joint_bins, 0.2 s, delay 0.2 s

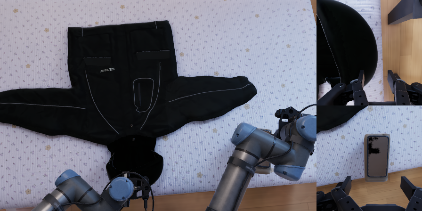R joints -123 -91 -89 -90 90 -21, 347 -683 328, 0 0 -100, -21 -98 0, 87. L joints -135 -90 -116 -64 90 47, 224 -109 154, -1 0 -100, -100 6 1, 45. Camera 221 -215 1497, 25 -4 -97, -8 -100 2

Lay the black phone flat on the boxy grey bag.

128 128 128 128 128 128 255 130 135 136 114 128 130 132
